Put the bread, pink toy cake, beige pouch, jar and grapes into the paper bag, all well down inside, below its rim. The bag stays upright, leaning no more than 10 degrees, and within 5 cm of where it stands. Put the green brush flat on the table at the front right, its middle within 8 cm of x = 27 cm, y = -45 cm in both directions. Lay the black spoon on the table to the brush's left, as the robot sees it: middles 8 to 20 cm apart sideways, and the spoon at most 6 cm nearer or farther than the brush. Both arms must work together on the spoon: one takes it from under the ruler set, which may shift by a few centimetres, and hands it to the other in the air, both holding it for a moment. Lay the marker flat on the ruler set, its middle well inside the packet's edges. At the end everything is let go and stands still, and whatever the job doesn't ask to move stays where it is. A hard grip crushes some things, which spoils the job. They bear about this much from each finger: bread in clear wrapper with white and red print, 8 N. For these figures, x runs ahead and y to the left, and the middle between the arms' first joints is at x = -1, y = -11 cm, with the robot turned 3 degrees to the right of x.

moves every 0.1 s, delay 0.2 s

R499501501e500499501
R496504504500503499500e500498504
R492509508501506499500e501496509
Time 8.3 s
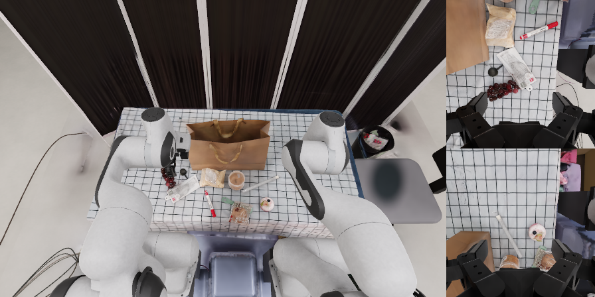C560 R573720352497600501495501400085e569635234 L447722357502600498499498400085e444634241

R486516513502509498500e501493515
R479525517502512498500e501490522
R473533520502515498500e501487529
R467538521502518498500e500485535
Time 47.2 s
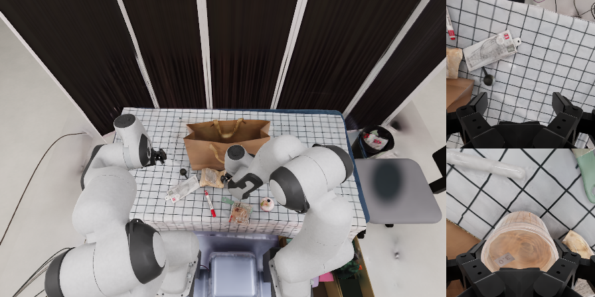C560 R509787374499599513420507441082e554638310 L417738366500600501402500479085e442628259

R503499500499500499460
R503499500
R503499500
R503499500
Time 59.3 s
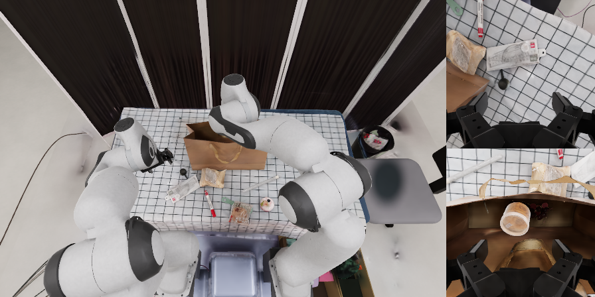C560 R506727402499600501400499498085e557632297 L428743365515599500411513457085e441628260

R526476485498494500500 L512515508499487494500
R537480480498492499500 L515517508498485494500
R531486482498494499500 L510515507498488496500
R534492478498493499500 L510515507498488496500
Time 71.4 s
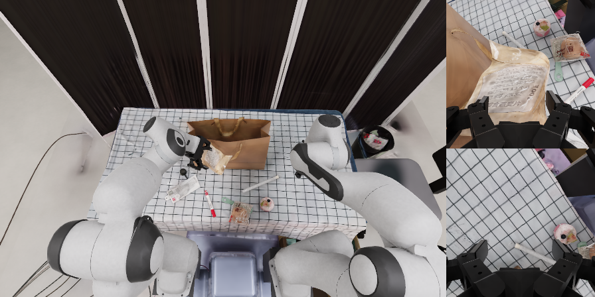C560 R585738360502600494436497423085e587630252 L482732371557582501465526410068e440627264

L497447523511517517490
L497460528510518517490
L498469531510519517490
L499476535510521517490
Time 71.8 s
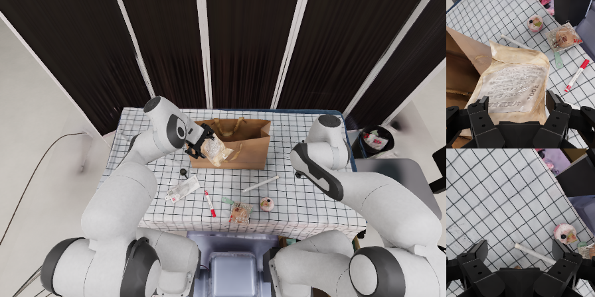C560 R585738360502600494436497423085e587630252 L483713374546589503445531423068e440629257

L501482538509522517490
L503486541508523517490
L503488543507523517490
L504491544507524517490
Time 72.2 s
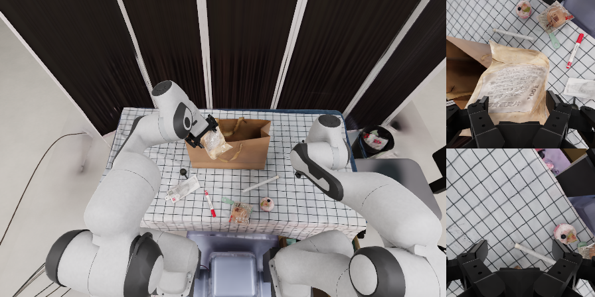C560 R585738360502600494436497423085e587630252 L483705381533594505424530442068e442628262

L504492545506524517490
L504494546506524517490
L504495545505523516490
L504495537504517513490
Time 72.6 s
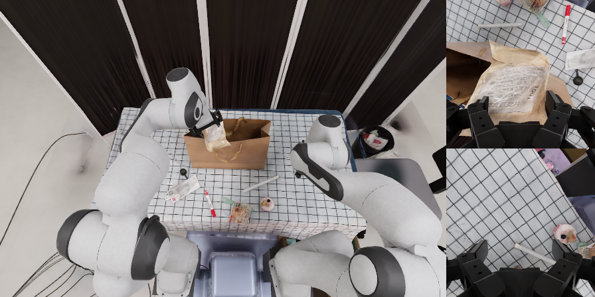C560 R585738360502600494436497423085e587630252 L484704389522597505410522462068e444627270

L503495534503515511490
L503494531502514511490
L502493529503513510490
L503493528503511510490
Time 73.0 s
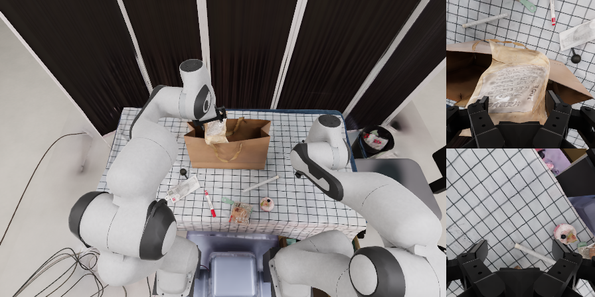C560 R585738360502600494436497423085e587630252 L485705397512599504402513482068e447626279

L502494523502507507490
L502494521502506507490
L501494521502507507490
L502494521502507508490
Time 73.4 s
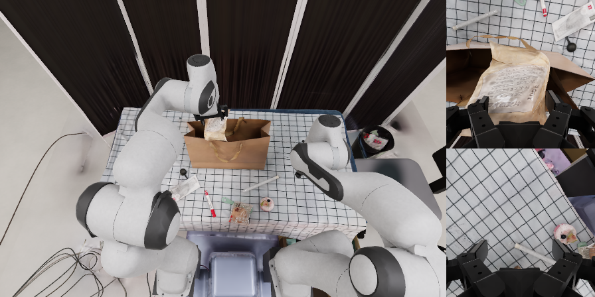C560 R585738360502600494436497423085e587630252 L486704401508600504401508491068e448627284

L503494522502508508490
L503494521502507507490
L503494518502504505490
L502494516502502504490
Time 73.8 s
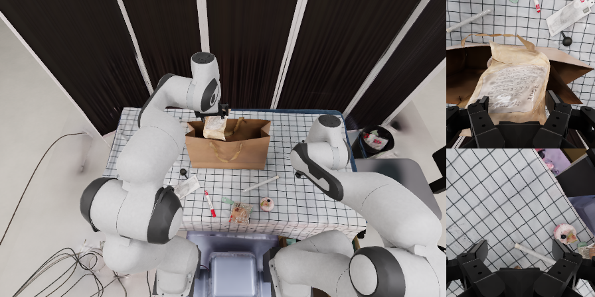C560 R585738360502600494436497423085e587630252 L486704404504600504400504498068e449627286

L501494513502501504490
L500494512503501504490
L500493512503501504490
L501493512503500504490
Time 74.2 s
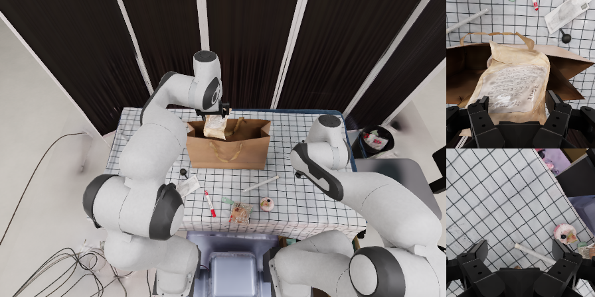C560 R585738360502600494436497423085e587630252 L487705405503600504400503500068e449627288

L502494510502500503490
L502497507
L501500504
hold
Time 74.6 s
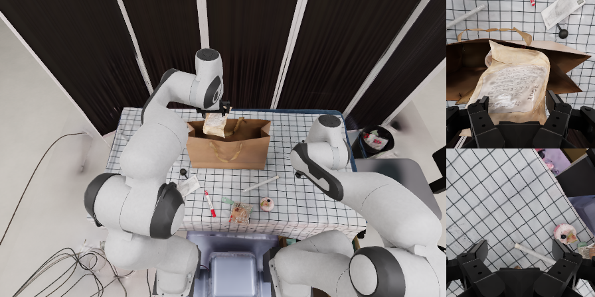C560 R585738360502600494436497423085e587630252 L487703407501600506400501502068e450628289

hold
hold
L500499498
L500499498
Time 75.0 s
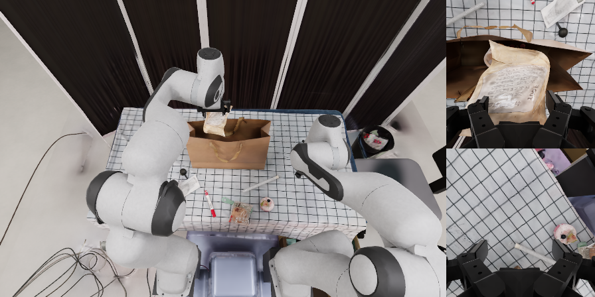C560 R585738360502600494436497423085e587630252 L487703408500600506400500501068e450628290

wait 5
L499511498
L499522498
L499537497
L500549499
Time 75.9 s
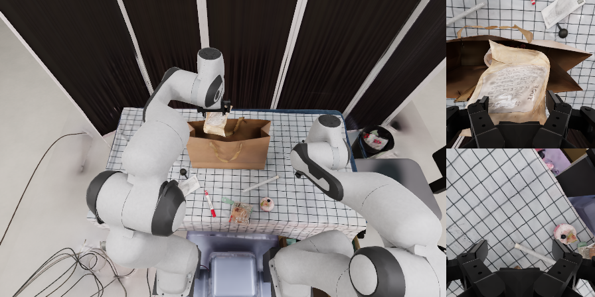C560 R585738360502600494436497423085e587630252 L487704408500600506400500501068e450628290

L501554501
L501556502
L501555502
L500553503
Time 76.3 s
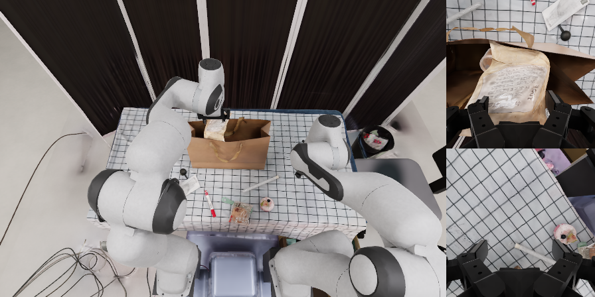C560 R585738360502600494436497423085e587630252 L487715407499600504400499501068e451628292

L500553503
L500553503
L500553502
L500553502
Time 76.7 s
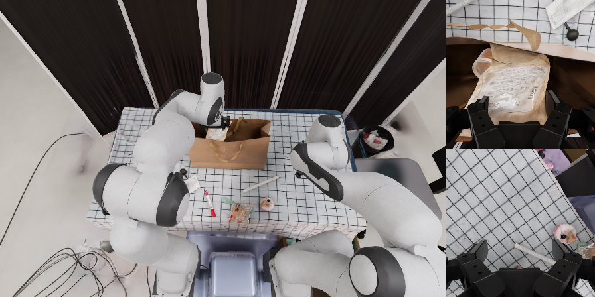C560 R585738360502600494436497423085e587630252 L487730407499600504400499501068e452629296

L500551502
L500546503
L500532503
L500527503
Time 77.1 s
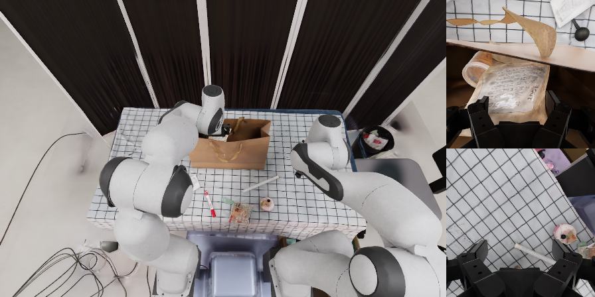C560 R585738360502600494436497423085e587630252 L487744406499600504400499501068e453631301

L500523503503500499490
L500522503503500499490
L499518502
L499517502
